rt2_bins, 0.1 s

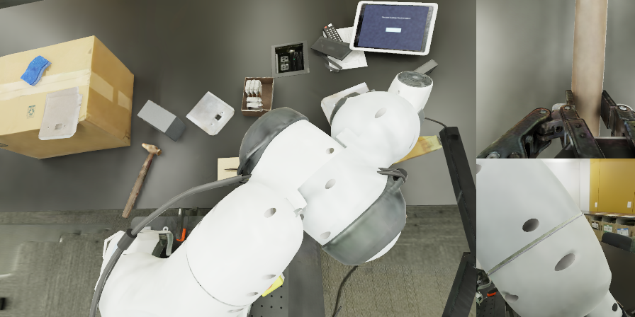R 394 -484 50, -28 -1 -96, -33 94 9, 31. Camera 147 -203 954, 28 20 -94, 3 -98 -20

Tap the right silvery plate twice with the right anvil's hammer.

0 129 128 127 128 128 128 255
